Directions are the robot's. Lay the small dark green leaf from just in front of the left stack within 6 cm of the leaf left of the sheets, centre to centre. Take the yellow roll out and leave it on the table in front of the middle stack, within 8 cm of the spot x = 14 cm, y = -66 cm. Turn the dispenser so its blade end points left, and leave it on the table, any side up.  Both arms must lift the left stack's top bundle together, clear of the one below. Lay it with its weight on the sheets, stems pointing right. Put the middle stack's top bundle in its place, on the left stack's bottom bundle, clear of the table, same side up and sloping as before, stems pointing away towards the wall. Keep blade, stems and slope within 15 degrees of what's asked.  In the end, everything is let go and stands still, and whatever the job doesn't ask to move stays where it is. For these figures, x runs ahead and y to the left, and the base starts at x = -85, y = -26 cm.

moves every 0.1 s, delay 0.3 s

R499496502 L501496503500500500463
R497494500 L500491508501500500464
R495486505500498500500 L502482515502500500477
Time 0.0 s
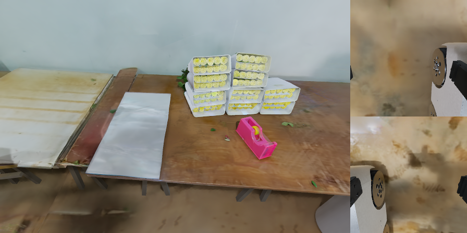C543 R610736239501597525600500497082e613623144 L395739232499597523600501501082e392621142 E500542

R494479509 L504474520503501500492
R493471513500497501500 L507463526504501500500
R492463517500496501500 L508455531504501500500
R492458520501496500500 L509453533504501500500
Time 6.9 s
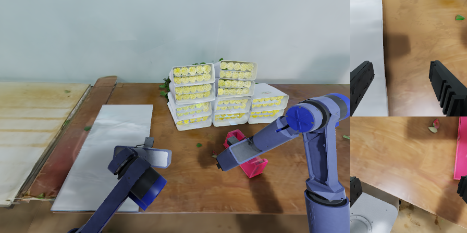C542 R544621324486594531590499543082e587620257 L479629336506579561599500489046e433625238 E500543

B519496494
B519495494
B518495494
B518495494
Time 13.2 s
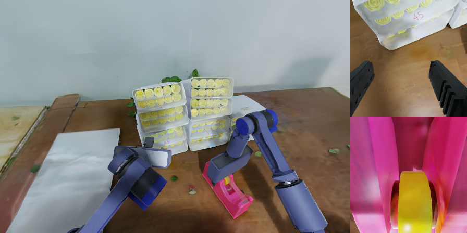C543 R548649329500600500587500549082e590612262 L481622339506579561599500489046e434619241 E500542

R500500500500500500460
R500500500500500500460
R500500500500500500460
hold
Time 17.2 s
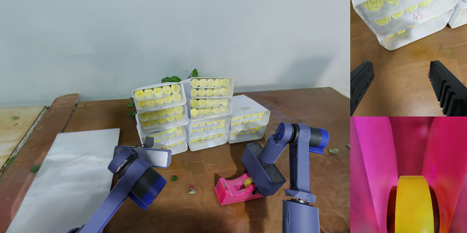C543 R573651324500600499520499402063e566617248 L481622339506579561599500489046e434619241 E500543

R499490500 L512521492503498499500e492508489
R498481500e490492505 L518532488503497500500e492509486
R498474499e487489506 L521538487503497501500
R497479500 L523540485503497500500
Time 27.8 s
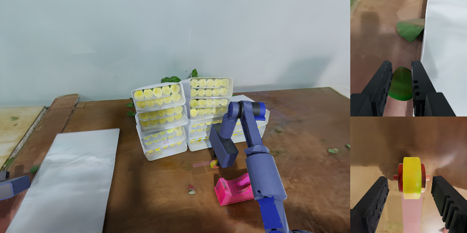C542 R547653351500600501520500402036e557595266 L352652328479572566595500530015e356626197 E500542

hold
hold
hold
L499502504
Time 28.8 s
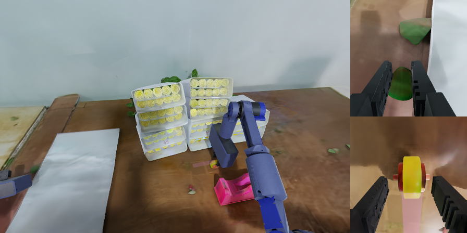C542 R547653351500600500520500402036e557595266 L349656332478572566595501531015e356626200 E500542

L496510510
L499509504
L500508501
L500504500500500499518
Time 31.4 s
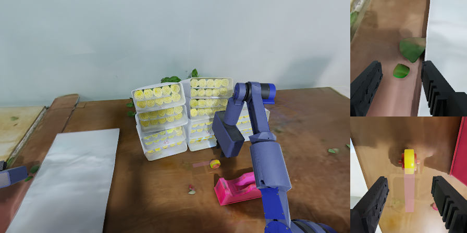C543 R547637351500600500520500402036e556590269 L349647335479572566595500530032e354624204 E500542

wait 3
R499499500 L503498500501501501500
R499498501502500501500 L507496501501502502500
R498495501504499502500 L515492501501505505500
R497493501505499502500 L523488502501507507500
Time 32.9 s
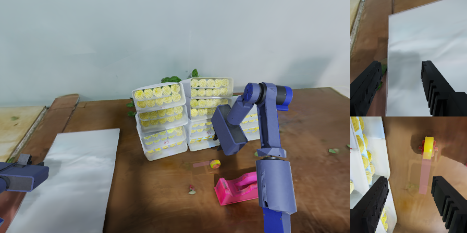C543 R543626354491597523522525406036e555598261 L376632337480560578596529502032e356624209 E500542

R489476505517498506500 L554470506505516515500e513500526
R489476504516497506500e508518484 L554471505505516516500e516499528
R490475504516497506500e510517486 L554471505505515516500
R491476505517497506500 L554470505504515515500
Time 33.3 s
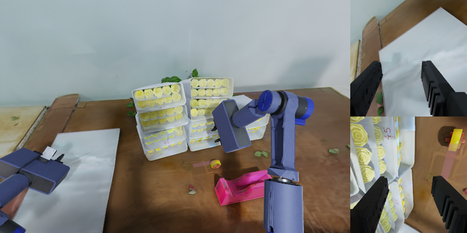C542 R540617356483589543522546414036e554604255 L397621338486552584585550484032e357623217 E500542

R488477505516497506500 L554470506504516515500
R486478505516497506500 L554471506505516516500
R482481505515498506500 L555475509505513515500
R477486505514498506500 L556480511504511514500
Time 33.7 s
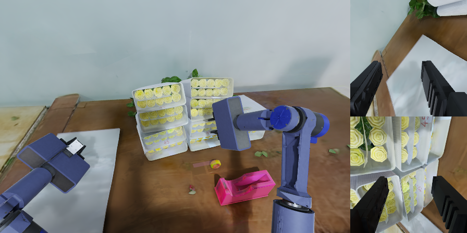C542 R534604358471570565520571432036e556612246 L423607341497543590561572468032e365621233 E500542

R474490506512498505500 L558485515503509513500
R474495505510498503500 L558490518503507512500
R477496505508498503500e505506492 L555493518504506511500e543490526
R480497504507499503500e505505494 L552496519503504511500e543490521
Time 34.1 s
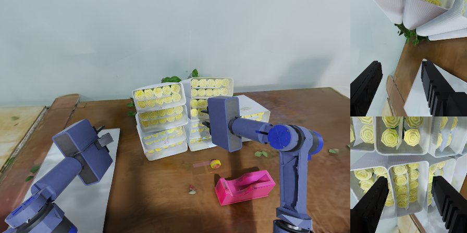C542 R525596361464551578515586451036e557617239 L448598345505538592536586463032e375616249 E500542

R484498503506499502500 L543499515502503508500
R487499502504499501500 L535497512502503506500
R491499502 L522499508501501504500
R494499501501500501500 L514498505501501502500
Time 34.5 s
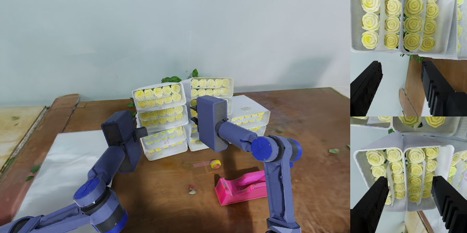C542 R516594363460539583512592463036e558619235 L470596352507535593518592464032e392612260 E500542

R498499501 L506499502
hold
hold
hold
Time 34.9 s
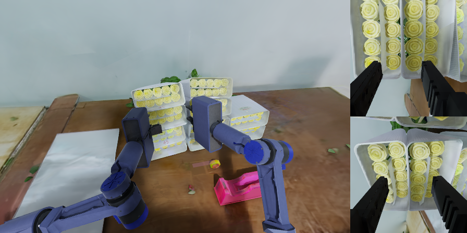C542 R513594364459536584512593466036e558619234 L478596356506534594512593465032e398609264 E500542

R497501503 L501501505
R495503507 L500503509501499501500
R490507516501499500500 L500505518
R486509523501498500500 L501507526502498500500
R485510524 L500508529502498500500
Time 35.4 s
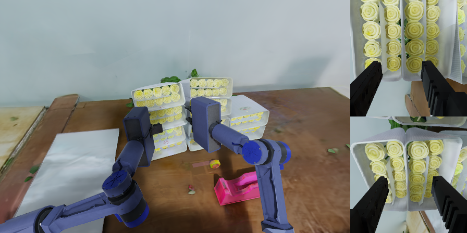C542 R512595365459536584512593465036e558619234 L479597357506534594512593466032e399608265 E500542

R485509526501498500500 L500508530502498501500
R488508522 L501506525
R491506517 L501505520
R493504514 L500504517
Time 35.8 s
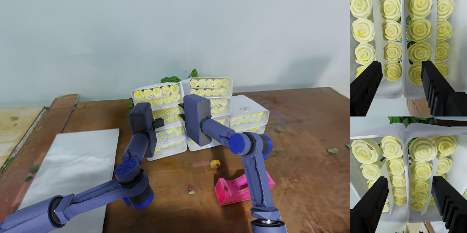C542 R507599373458536583512593466036e558617239 L479599367504532595512594468032e400606266 E500542

R493505513 L500504515
R493505512 L501504514
R493505512 L501504514
R494504511 L500503512
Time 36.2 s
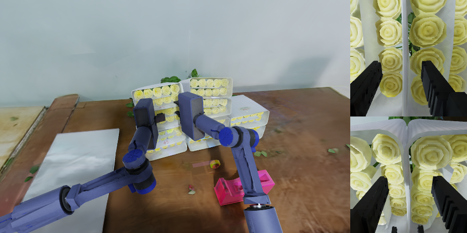C542 R502602382456535583513594467036e558613245 L479602377502531595511594469032e402603269 E500542

R496503509 L500503510
R498501504500499500463 L500502505501500500468
R499500501500499500463 L500500501501500500468
R500500500500500500477 L501500500500500500481
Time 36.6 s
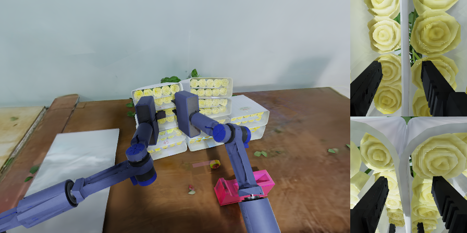C542 R499604387456535583513594467036e557611249 L479604383502531595511594469032e404602270 E500542

R500500500500500500493 L500499500500500500493
R500499500500500501494 L500499500500500501493
R500500500500500500494 L501500500500500501493
hold
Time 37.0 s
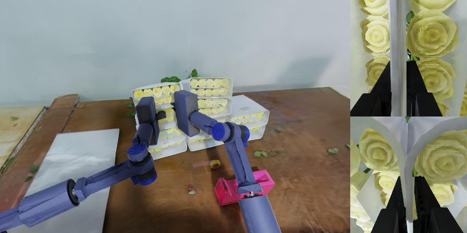C542 R499604387456535583513594467007e558610250 L479605383502531595512594469007e404601271 E500542

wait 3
R499494499 L499495499
R498489499 L498490498
R497482497 L497483497
R497476495 L497476495
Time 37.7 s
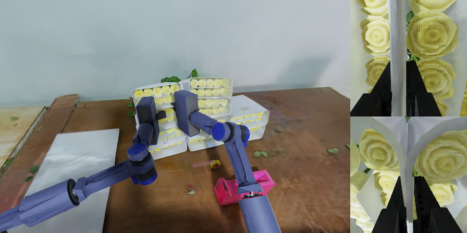C542 R499604387456535582513594467006e557610250 L479605383502531595511594469007e404601271 E500542

R494474490504500502494 L494473490504500501494
R491474485507500503494 L491473485507500502494
R490474481508501503494 L490474481508500503494
R489474479509501503494 L489474479509500503494
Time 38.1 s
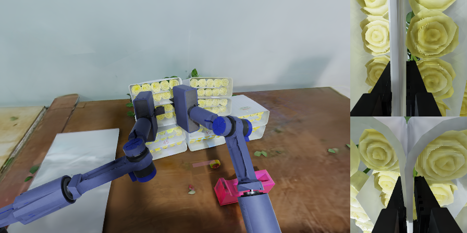C543 R497596385455534583512594468006e555609249 L478597381502530595511595470007e402600272 E500542

R489478480508500502494e504510487 L489476480509500502494
R491480481508500502494e507509490 L490478481508500502494
R494485487506500502494 L493485487505500502494
R496491492503500501494 L496491493503500501494
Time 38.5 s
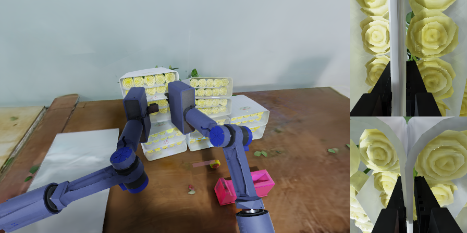C543 R493586378455523586508597479006e553611243 L474587374501519598507598481007e397601271 E500542

R498496497 L499495497
Le501504497
Le501504497
hold
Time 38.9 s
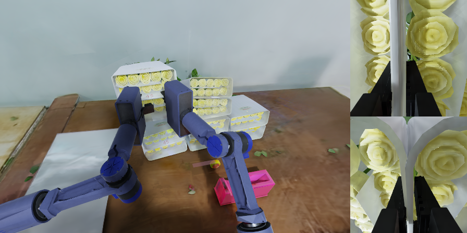C543 R490580372454514588505599487006e554614239 L471580368500511599504599489007e393602269 E500542

hold
hold
R500499500500500500528
R500499500500500500528
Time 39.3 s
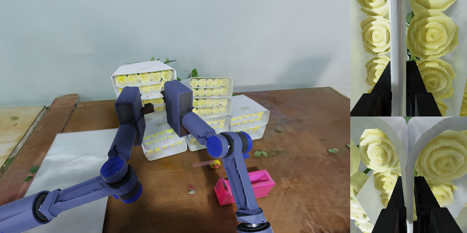C543 R490580372454514588505599487006e554614239 L471580368500511599504599489007e394603269 E500542

R500500500500500500518
hold
hold
hold
hold
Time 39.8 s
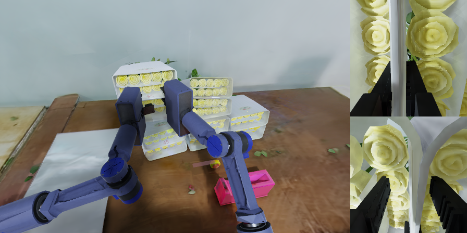C543 R490579372454514588505599487033e554614239 L471580368501511599503599489007e394603269 E500542

R502499495
R505498491
R510497481
R514496472
R521498473 L496500497500502500494
R526500477498501500500e514513487 L492500495
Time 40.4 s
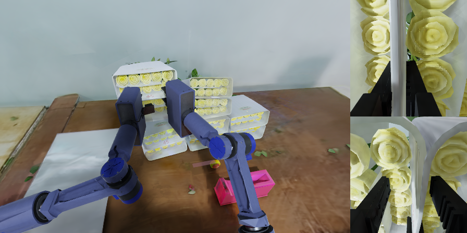C543 R492578369455513588505599487033e554615237 L471580368501511599503599489007e393603269 E500542

R532506493496502501500 L483502489500505500494
R538510507495502501500 L476502484500508500494
R547513514493503501500 L465503477500510500494
R551515518492503501500e513501513 L457504472500513501494
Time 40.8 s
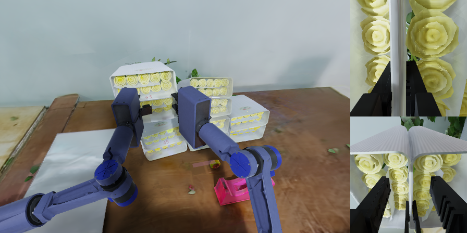C543 R502577359455515588505599485033e559621231 L470580366505511599503599489007e388604267 E500542

R553516520492504501500e512500515 L452505470500514501494
R554515520492504502500 L449506469500514501494
R553515519492503502500 L450506467500514501494e425483439
R551514518492503502500 L450506466500514501494e430475433
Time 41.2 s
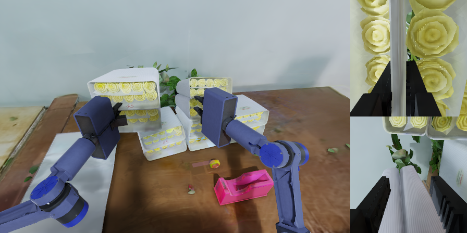C543 R522584365459524588502597474033e565622235 L455581355522511597502599489007e363605254 E500542

R541511515494503501500e511497515 L451508466499516501494
R533509512495503501500e507496512 L451509467499516501494
R521506508497502501500 L451511466500517501494
R512503505498501500500 L453514465499518501494
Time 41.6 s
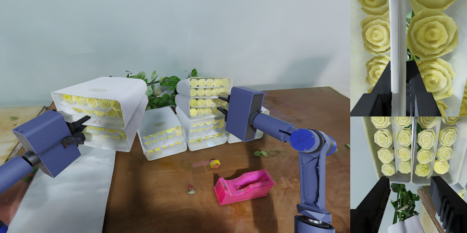C543 R542590372462533586498593464033e573622242 L437582342541510591499599489007e335599233 E500543

R505502502 L454517466499518501494
L456516465499519501494
L461518464498521500494
L462515467499521500494
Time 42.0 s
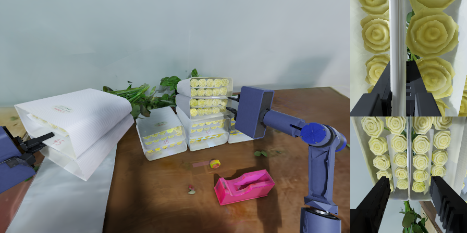C543 R552592376464537586496591459033e576621246 L415586326567510573496599491007e316581201 E500543

L463514469500520500494
L463513469500520500494
L464515470500520499494
L466517471500519499494
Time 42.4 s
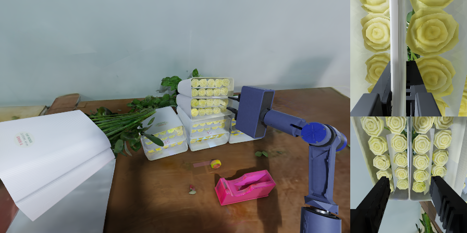C543 R552592376464537586496591459033e576621246 L398593311587511549492599492007e312573192 E500543

L474529477500517500494
L481541484500515500494
L493549491500511499494
L499553498501508499494
